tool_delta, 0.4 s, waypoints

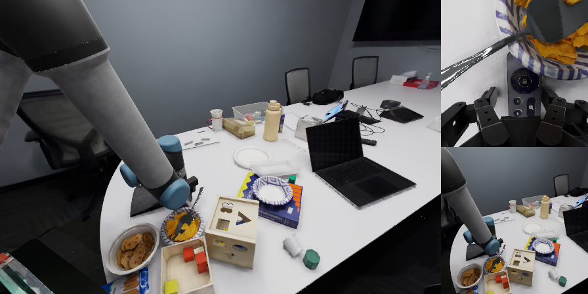R -182 564 478, -1 100 0, -76 -1 -65, 60. Camera 581, -2 53 85, 100 4 0

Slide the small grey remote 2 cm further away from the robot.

R489478500500500500501
